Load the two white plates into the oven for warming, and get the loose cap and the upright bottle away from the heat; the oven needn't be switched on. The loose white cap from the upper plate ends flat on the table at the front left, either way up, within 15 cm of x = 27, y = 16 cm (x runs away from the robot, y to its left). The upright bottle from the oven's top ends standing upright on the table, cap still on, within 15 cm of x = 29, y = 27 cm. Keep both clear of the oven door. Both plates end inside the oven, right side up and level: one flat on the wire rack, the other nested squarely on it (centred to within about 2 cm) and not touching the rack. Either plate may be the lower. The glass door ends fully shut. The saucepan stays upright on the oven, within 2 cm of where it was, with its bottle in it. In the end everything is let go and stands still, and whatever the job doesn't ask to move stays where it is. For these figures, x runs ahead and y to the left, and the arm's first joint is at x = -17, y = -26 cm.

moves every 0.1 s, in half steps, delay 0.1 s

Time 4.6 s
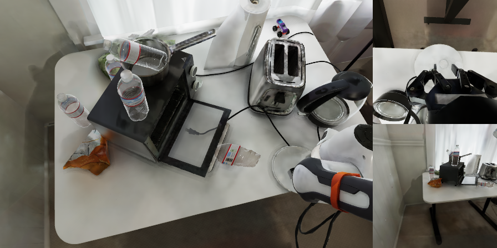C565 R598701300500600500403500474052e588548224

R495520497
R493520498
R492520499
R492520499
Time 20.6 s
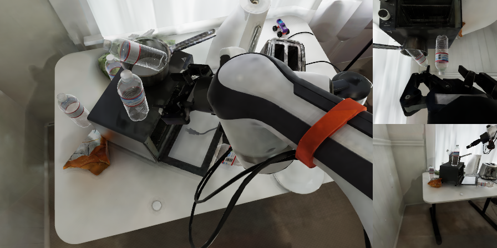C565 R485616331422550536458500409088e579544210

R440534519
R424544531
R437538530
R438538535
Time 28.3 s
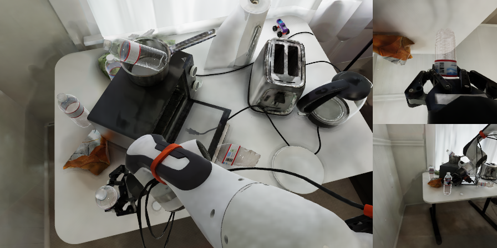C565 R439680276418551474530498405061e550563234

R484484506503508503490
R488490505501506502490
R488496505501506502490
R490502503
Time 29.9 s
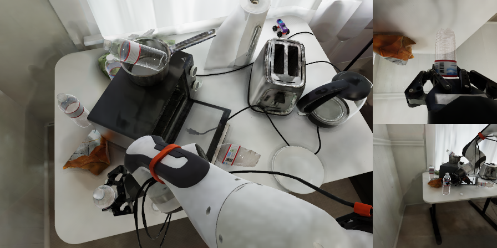C565 R437681277416550477527500404061e549564235

R503502500502500499528
R503502500502500499528
R503502500502500499528
R502498499500500500521
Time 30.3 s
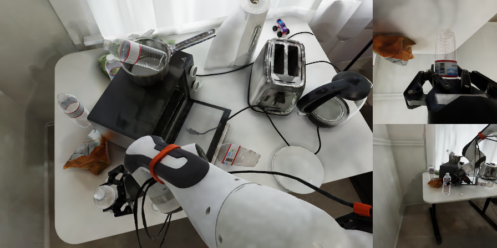C565 R437681277417550477526500404072e549564235

R499494498500498500512
R499492498
R499492498
R500494497
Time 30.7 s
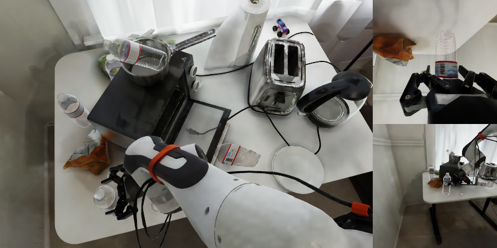C565 R437682277417551477526500404088e548564235

R503496497
R503496497
R503496497
R503496497
R504496499
R528482505
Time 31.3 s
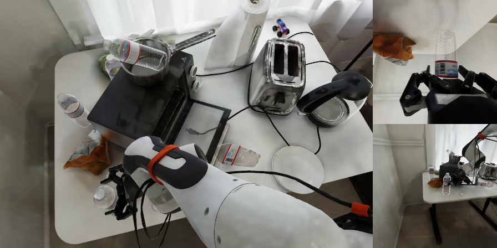C565 R437682277417551477527500404088e549564235

R550468513
R573456514496502501500
R591448512493504501500
R601446508491504502500
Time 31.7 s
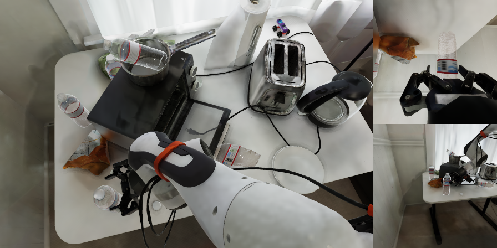C565 R442679281417552478527502404088e551562234

R581458499491502502500
R584464497488504502460
R587472494484508500460
R597476497482510500460
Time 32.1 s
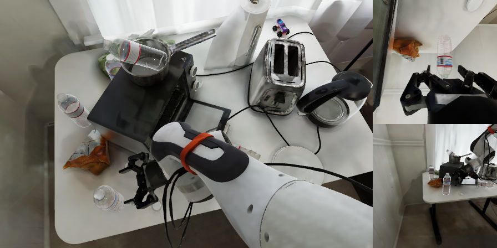C565 R454673284417551479524500403081e558557231

R580478495484508500460
R584482494483510501468
R587486494480514501478
R597492494474516501487
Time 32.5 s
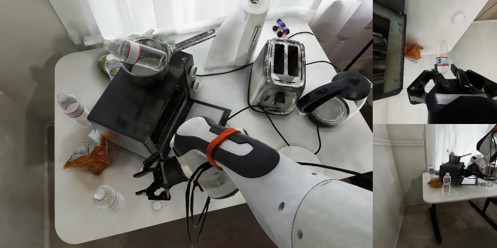C565 R465671286416550480519493402043e564554229

R580492492480514501500
R583494495477516501500
R584494494474516501500
R593496495472518501500
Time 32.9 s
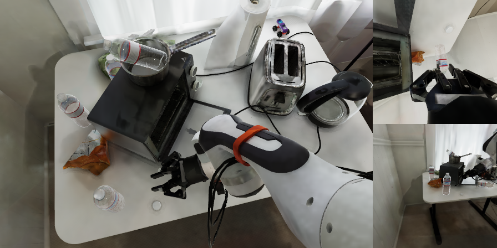C565 R477672287415549482511484402035e568552227

R577496495477516501500
R580496495477518501500
R583496495476518502500
R591496496473520502500
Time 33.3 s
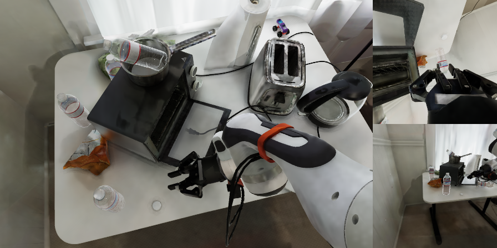C565 R489673289414548485502473404035e572551227

R576494496479516503500
R577494498479518503500
R580494498476518502500
R590496497473520502500
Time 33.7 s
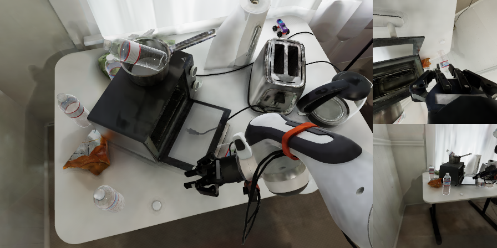C565 R501675290413547488494464407035e576550226

R573494496479516503500
R577494498479518503500
R578494499476518502500
R587494500473520502500
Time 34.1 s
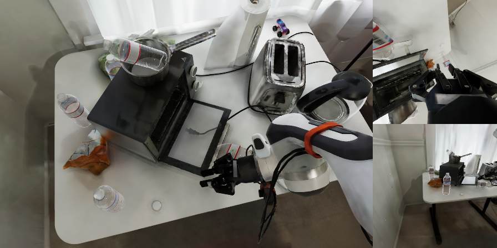C565 R513676291412547490485454412035e579549226

R571492500479518503500
R574494500479518503500
R578494499476520502500
R587496500473520502500
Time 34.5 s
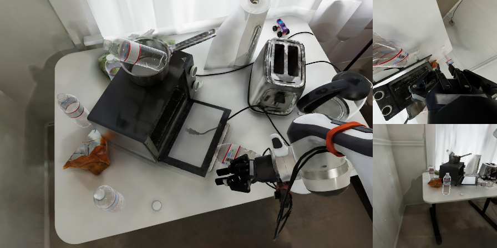C565 R525677292412547493477446419035e583549226

R571494500479518503500
R572494502479518503500
R575496502476520502500
R586498503473520502500
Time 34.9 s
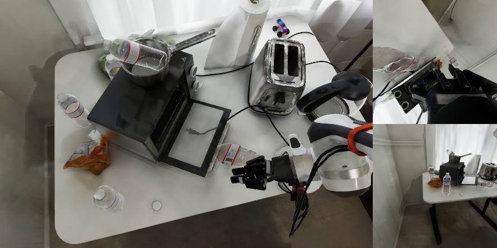C565 R537678294412547497469438428035e586549227

R569498501479518503500
R572500504479518503500
R576502506477518504500
R586506508473520502500
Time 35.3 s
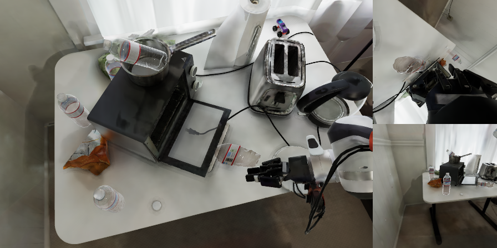C565 R549678294412548500462432438035e589549227

R570504509477516504500
R574506513477518504500
R578508515476518502500
R590512516473520502500
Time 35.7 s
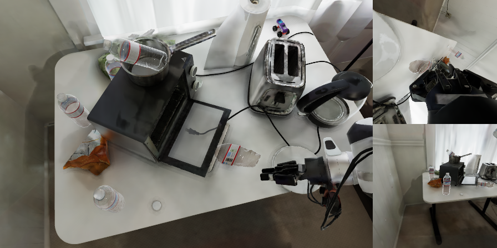C565 R560679295413548504457426449035e592550227

R573508514479516503500
R575508515477516504500
R578510515476518502500
R590512516473520502500
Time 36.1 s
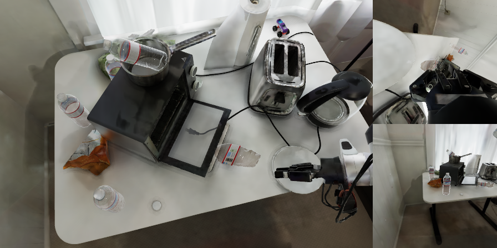C565 R572680296413550507452422461035e594551230

R573510514477516504500
R577510513477516504500
R580510514474516504500
R591512514473518502500
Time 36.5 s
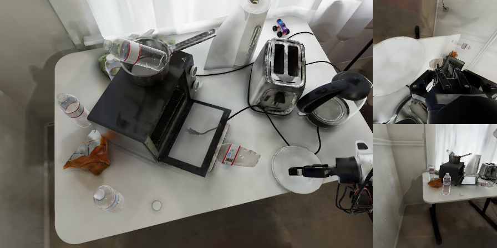C565 R583681298414551510448418474035e597553232

R574510513479516503500
R577512513477516504500
R580512514474516504500
R591514514471518503500
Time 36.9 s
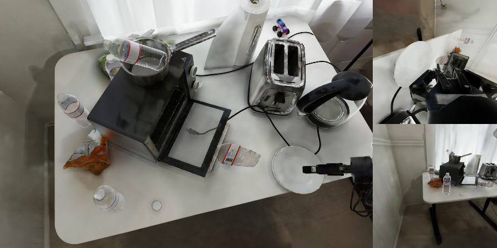C565 R595683299416553512446417487035e599555236

R574512513479514503500
R576520509481514503500
R573526506483512504500
R572528504483510504500
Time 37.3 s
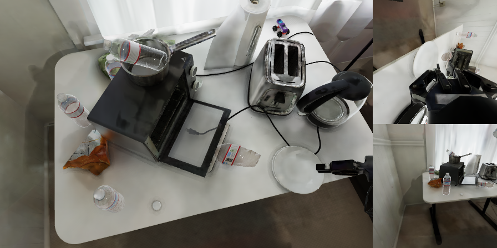C565 R607684301418555514445417499035e602558239

R568528503485508504500
R551524504488506505500
R538522502491502505500
R530520501494502505500
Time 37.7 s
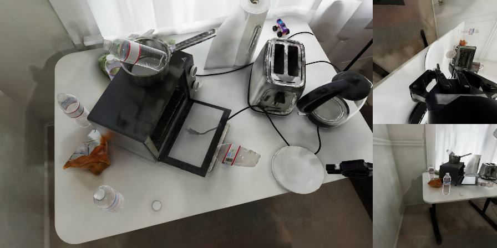C565 R616688301418556515444417506035e605562243

R527520501494500505500
R526518499494500505500
R523516499497500505500
R523514499497500505500
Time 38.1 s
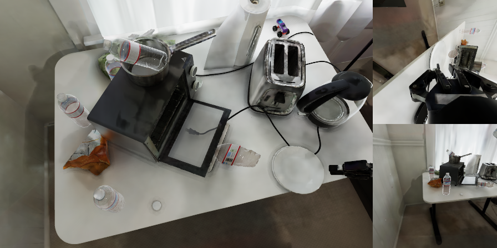C565 R619690301418556514444417508035e607564246

R520514499
R520514499
R514510498
R510508499
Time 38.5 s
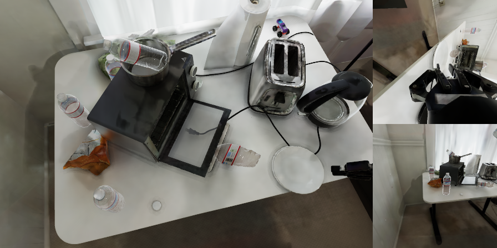C565 R622692300419556514444417509035e608566247

R506504500
R503504500
hold
hold
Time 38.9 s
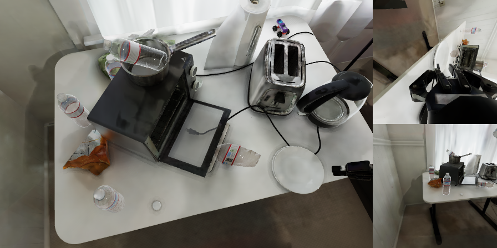C565 R622692300418556514445417509035e608567248

R503504500
R501504502
hold
hold
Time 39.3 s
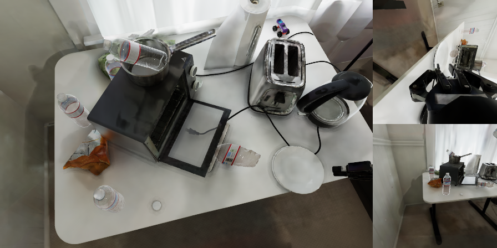C565 R623692300417555514446416510035e609568249

hold
hold
hold
hold
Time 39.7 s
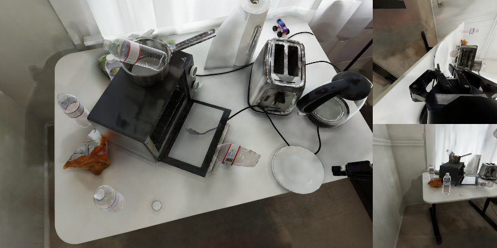C565 R623693301417554513447416509035e610568249

hold
R498502501
R498508504
R497512505
R496516508500500503500
R499520511
R500522513
R502524512
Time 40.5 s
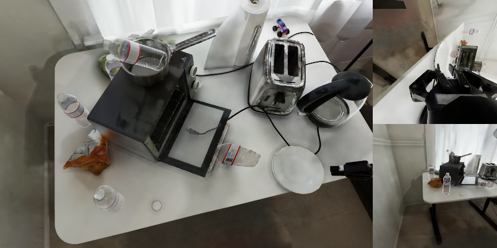C565 R622694301417554512447416509035e610569250

R501524510
R501522510
R502522512
R502522512504506502500
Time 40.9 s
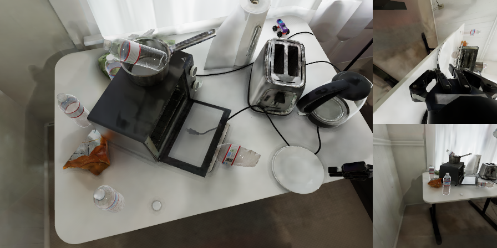C565 R622697301416554511447416509035e611571251

R503522513503506500500
R502524512
R503524513
R502524514
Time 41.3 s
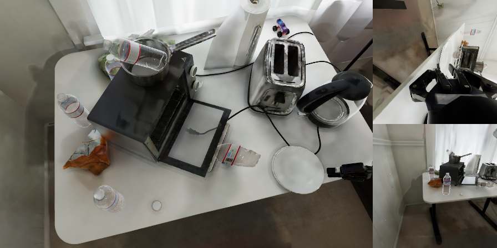C565 R622699301416553512448415509035e611573253

R503526513
R503528513
R506528513
R506530513
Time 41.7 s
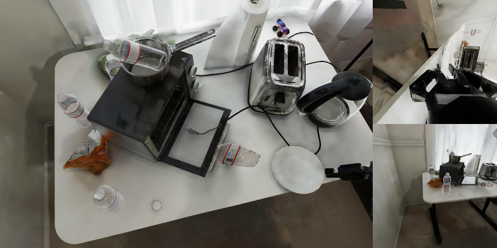C565 R621701301416552512448415509035e612574254

R506530513
R506530513
R506530513
R506532513
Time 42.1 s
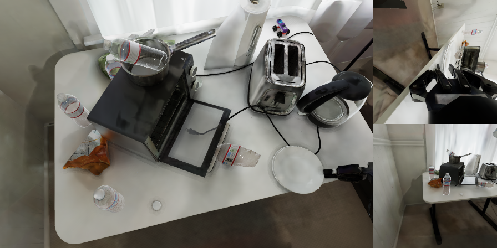C565 R621703301415552512449415508035e613576255

R506536513
R500500500500500500500
hold
hold
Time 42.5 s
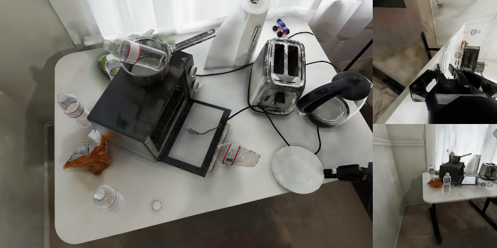C565 R621703301415552512449414508035e613576255

hold
R488500502
R479502503
R467502504
R460502505
R460504505
R461504504
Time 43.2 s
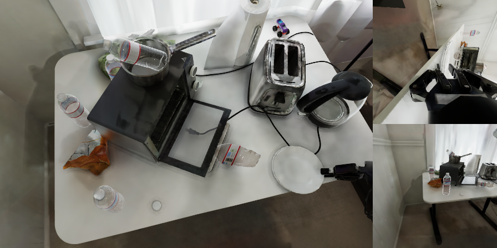C565 R618703301414550510450414507035e612576255

R465504506499506496500
R475504505499506496500
R478504505500508494500
R478504505500508494500
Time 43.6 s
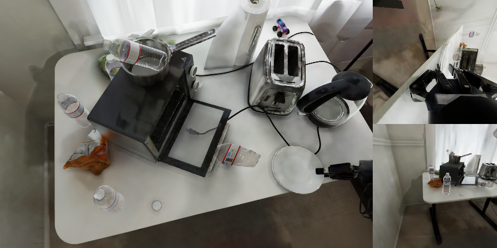C565 R614703301414550509451413506035e611576255

R474506506500508494500
R474506506500508494500
R477506507500508494500
R483506504500508494500
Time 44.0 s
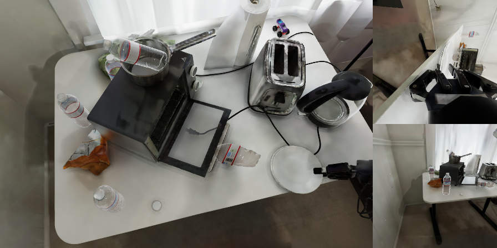C565 R612703302414549509451413506035e610575255

R485506504499508493465
R488506505499508493465
R488504505499508496467
R490498503500506497477
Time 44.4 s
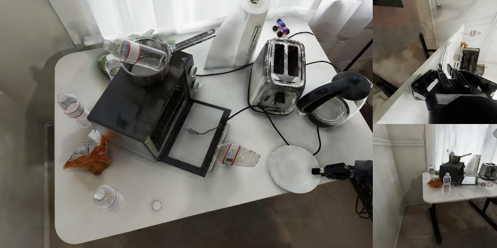C565 R612704302414551510450414507019e609575255

R495494504500504497486
R501494502500504497492
R504498502499502498492
R504502502499502498492
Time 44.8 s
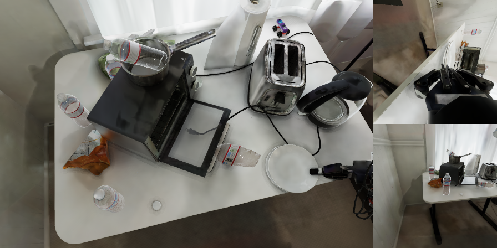C565 R610704302415551512449414507008e608573254

R504504502
R504504502
R504504502
R504504502
R504504502
R504504502
R504504502
R504504502
R504504502
R504504502
R504504502
R504504502
R504504502
R504504502
R503504500
R503504500
R502504499
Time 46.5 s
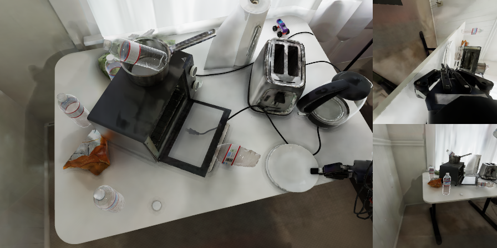C565 R610703302415552512449414508008e608572253

R502504499
R502504499
R502504499
R502486499
R502466499
R500434497501500507493
R497402497502500514493
R483372496504500523493
R471352496505502530493
